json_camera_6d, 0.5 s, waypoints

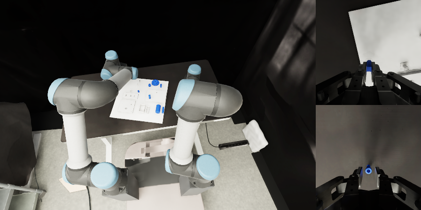R 225 -56 1246, 2 54 84, 99 11 -10, 25. L -289 -165 1321, 2 53 85, 94 28 -20, 9. Camera 1076, -2 -53 -85
{"right": {"position": [0.225, -0.056, 1.246], "rotation": [0.143, -0.835, 0.531, 0.989, 0.108, -0.097], "gripper": 0.025}, "left": {"position": [-0.289, -0.165, 1.321], "rotation": [0.347, -0.798, 0.493, 0.937, 0.282, -0.205], "gripper": 0.009}}

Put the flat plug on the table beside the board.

{"right": {"position": [0.127, -0.139, 1.246], "rotation": [0.143, -0.840, 0.523, 0.989, 0.108, -0.096], "gripper": 0.034}, "left": {"position": [-0.360, -0.082, 1.266], "rotation": [0.149, -0.838, 0.524, 0.989, 0.113, -0.100], "gripper": 0.000}}
